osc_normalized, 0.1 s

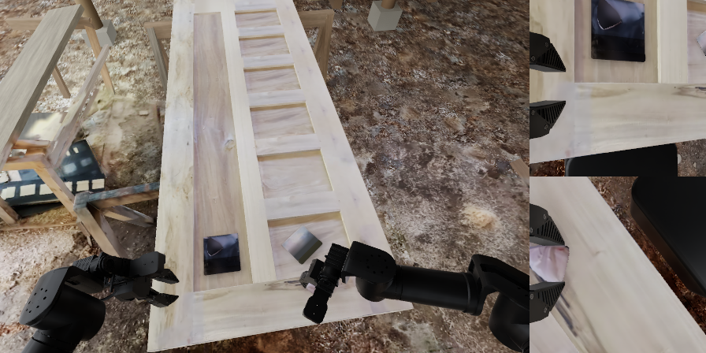R 387 -105 11, 0 0 -100, 59 81 0, 45. L 419 308 109, 1 -38 -93, -100 1 -1, 36. Camera 217 75 943, 54 -7 -84, -14 -99 0

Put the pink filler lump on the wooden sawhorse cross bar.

[0.008, -0.003, 0.021, 0.000, -0.002, -0.007, 0.29, 0.000, 0.000, 0.000, 0.000, 0.000, 0.000, 0.33]
